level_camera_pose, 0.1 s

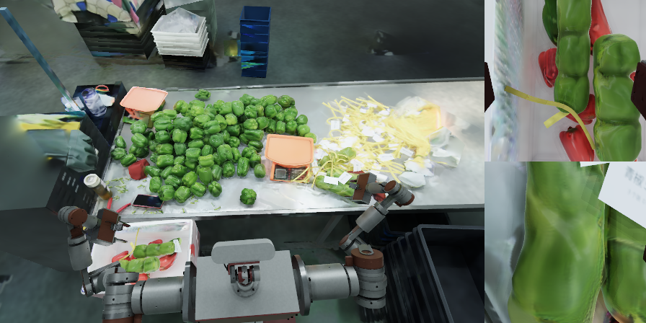R 555 1253 672, -23 87 44, 37 -34 86, 84. L -605 1229 428, 44 90 4, 7 1 -100, 72. Camera 1368, -2 82 57, 100 3 0
R639813418477587544537466586084 L349807357544590504507501400072

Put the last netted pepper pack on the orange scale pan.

R639816418479587545540466585084 L349807357544590504507501400071
